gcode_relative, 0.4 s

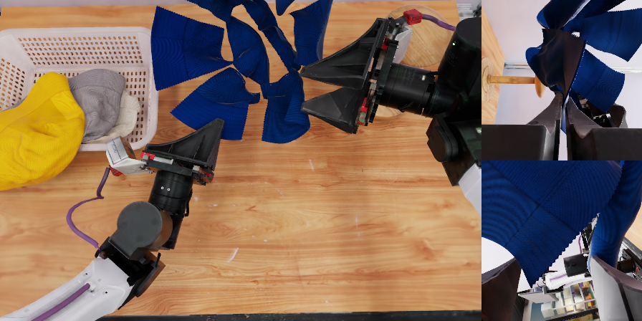R 393 -97 334, 37 91 -18, -20 -11 -97, 72. L 374 40 245, 96 -27 7, -4 11 99, 4. Camera 149 1 823, 28 0 -96, -2 -100 0

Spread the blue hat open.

T1 G91 G1 X0.2 Y0.4 Z-0.3 A-0.3 B-0.1 C-0.1 S72.1
T2 G91 G1 X0.0 Y0.3 Z0.4 A-0.1 B0.0 C0.1 S0.0
